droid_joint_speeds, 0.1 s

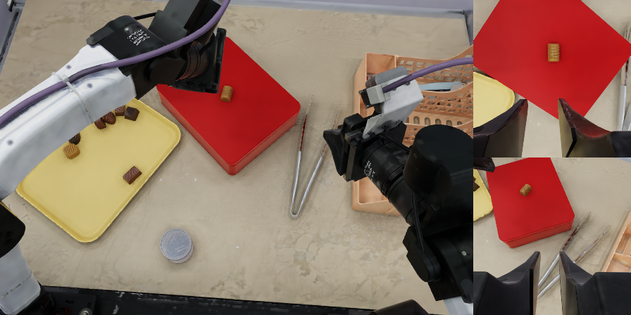R joints 20 47 46 -19 -8 0, 278 -176 263, 82 45 -35, 46 -88 -4, 18. L joints -38 109 103 -47 -15 -26, 397 38 199, 61 -15 -78, -14 -99 8, 33. Camera -3 -43 808, 38 2 -92, 7 -100 1

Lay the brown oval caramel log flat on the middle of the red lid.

[0.00, 0.00, 0.00, 0.00, 0.00, 0.00, 0.79, 0.01, 0.00, -0.04, 0.03, 0.01, 0.01, 0.62]
